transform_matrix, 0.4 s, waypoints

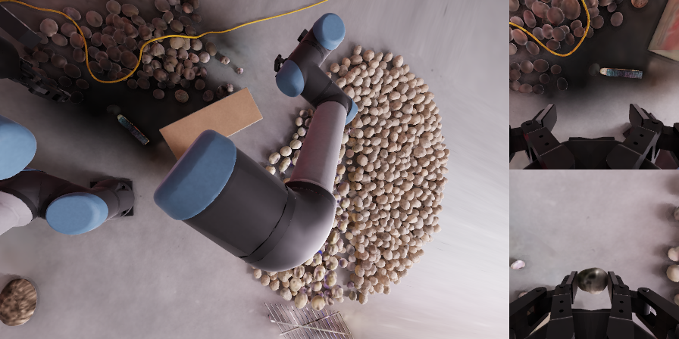R 453 -404 140, -1 1 -100, -55 -84 0, 35. L 324 226 309, 0 -1 -100, -66 -75 1, 85. Camera 153 -123 854, -5 -23 -97, 0 -97 23
right matrix: 0.836 -0.549 -0.006 0.453 -0.549 -0.836 0.006 -0.404 -0.008 -0.001 -1.000 0.140; gripper: 0.035
left matrix: 0.753 -0.658 0.001 0.324 -0.658 -0.753 -0.015 0.226 0.010 0.011 -1.000 0.309; gripper: 0.085

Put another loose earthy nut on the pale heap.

right matrix: 0.535 -0.845 -0.002 0.421 -0.845 -0.535 -0.002 -0.532 0.000 0.003 -1.000 0.152; gripper: 0.000
left matrix: 0.753 -0.658 0.002 0.324 -0.658 -0.753 -0.016 0.226 0.012 0.011 -1.000 0.309
